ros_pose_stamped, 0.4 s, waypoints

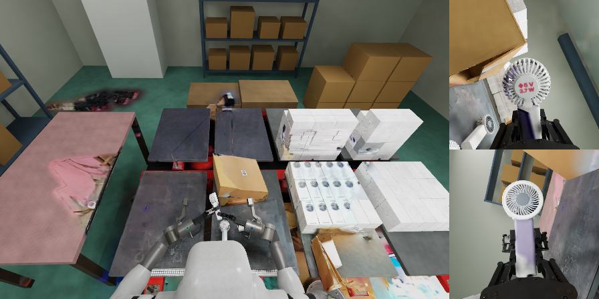R 414 7 176, 32 94 11, 30 1 -95, 28. L 443 20 185, 49 -86 15, -31 -1 95, 28. Camera -66 6 1162, 69 -2 -72, -1 -100 2
right_pose: {position: {x: 0.4142, y: 0.0072, z: 0.1759}, orientation: {x: -0.667, y: 0.012, z: -0.224, w: 0.711}}
right_gripper: {position: 0.0283}
left_pose: {position: {x: 0.4427, y: 0.0199, z: 0.1849}, orientation: {x: 0.649, y: 0.076, z: 0.292, w: 0.698}}
left_gripper: {position: 0.0283}

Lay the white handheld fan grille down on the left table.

right_pose: {position: {x: 0.4136, y: 0.0078, z: 0.1777}, orientation: {x: -0.666, y: 0.009, z: -0.226, w: 0.711}}
right_gripper: {position: 0.0505}
left_pose: {position: {x: 0.4428, y: 0.0202, z: 0.1830}, orientation: {x: 0.652, y: 0.076, z: 0.292, w: 0.695}}
left_gripper: {position: 0.0000}
